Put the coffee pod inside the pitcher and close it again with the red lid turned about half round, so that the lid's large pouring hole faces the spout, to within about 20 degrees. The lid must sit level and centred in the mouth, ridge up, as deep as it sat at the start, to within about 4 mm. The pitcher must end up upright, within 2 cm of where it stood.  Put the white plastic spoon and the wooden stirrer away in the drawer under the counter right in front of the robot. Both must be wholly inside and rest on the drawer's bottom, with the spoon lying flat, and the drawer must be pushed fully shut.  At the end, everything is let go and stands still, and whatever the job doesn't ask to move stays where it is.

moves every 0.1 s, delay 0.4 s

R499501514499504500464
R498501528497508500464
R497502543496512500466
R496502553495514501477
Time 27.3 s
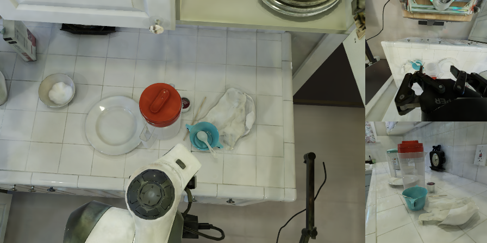C574 R489714273502599517400502502088e464661147

R495502556495515501487
R495502558495515502500
R496502558495516502500
R497501557496516502500
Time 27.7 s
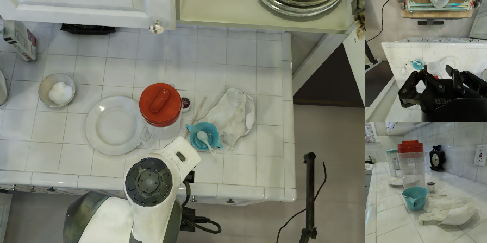C574 R489714279504599515400502509059e464658151

R497502557496516502500
R497502557497516502500
R497503557497516502500
R497503556497516502500
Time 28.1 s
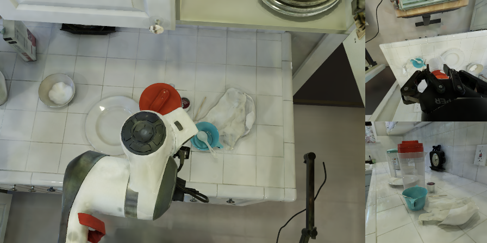C574 R487716295504599510403502524051e465650170

R498504553498515502500
R498503548498514502500
R498502541498512502500
R499500529499509502500
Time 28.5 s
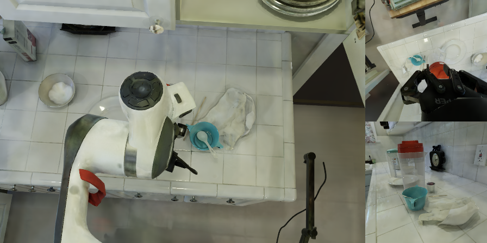C574 R486718309505600506407502537051e467646186

R498499523499508502500
R498498518499507502500
R498498516499507502500
R498499514499506502500
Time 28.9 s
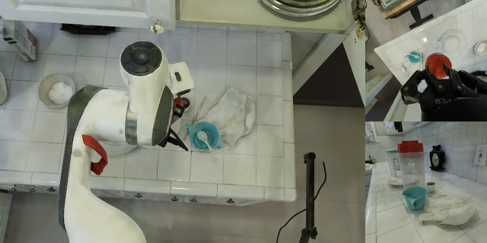C574 R486720321504600504411502546051e468646199

R498499512499505501500
R498499511499505501500
R497499511499505501500
R498499511499505502500
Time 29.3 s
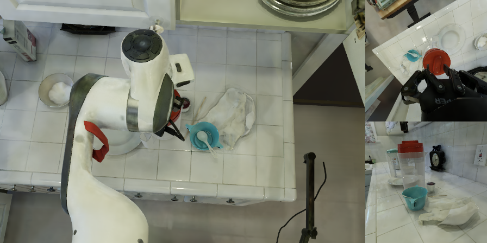C574 R486720326504600504414501551051e468646204

R499499508498504502500
R499499505498503502500
R499498502498503501500
R498498500499503501500
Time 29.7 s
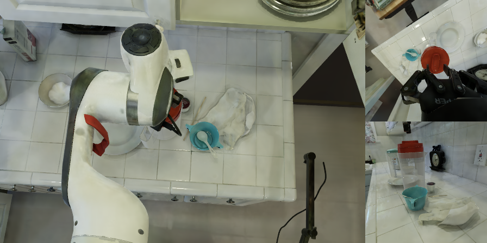C574 R485721329504600504415501553051e468647207

R498497499499503501500
R498497499
R499497499
hold
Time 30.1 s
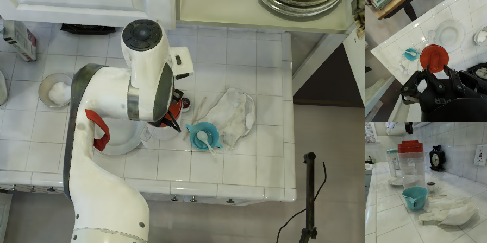C574 R485721331504600504416501554051e468647209

hold
hold
hold
hold
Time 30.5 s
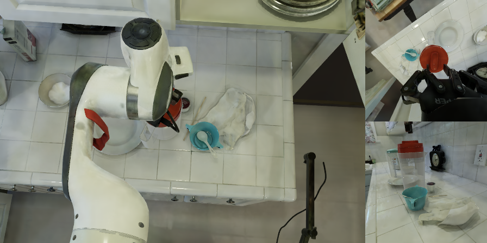C574 R485720330504600503417501556051e468647209

hold
hold
hold
R499505499
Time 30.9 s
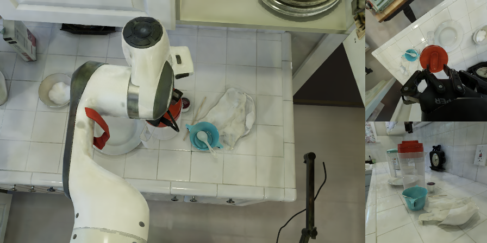C574 R485720330503600503417501556051e468647209

R499510499500499500500
R499516499
R499520499
R499521499501498500500
R499519500
R500514500
R500512501502498500500
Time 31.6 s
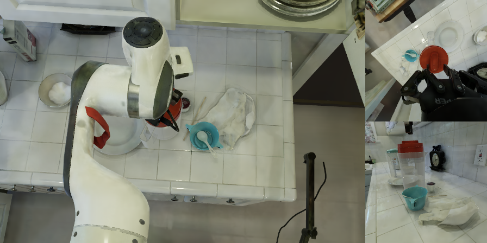C574 R485722330503600502417502556051e468647210

R500511501503498500500
R500512501503498500500
R500514501503497500500
R500512500502497500500
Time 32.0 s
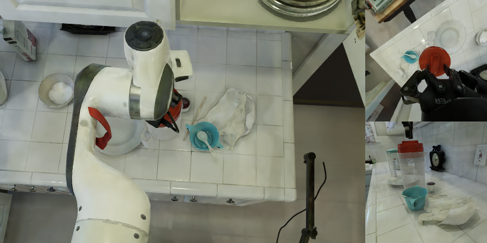C574 R485727330503600500417502556051e469647211

R501509500502497500500
R501506501502497500500
R501504501503497500500
R501504501503497500500
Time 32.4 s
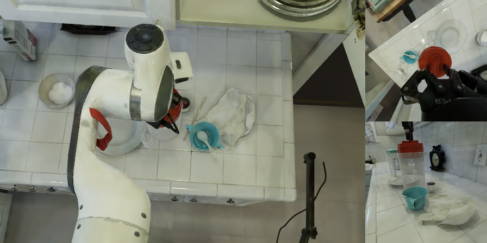C574 R484729330503600501417502556051e469648211

R501504501503497500500
R501503499502498500500
R500501498
R500499497
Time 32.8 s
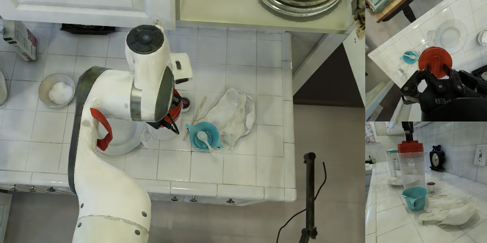C574 R484730331503600501417502555051e469648211

R501498497
R501497497
R500498498
R500499499
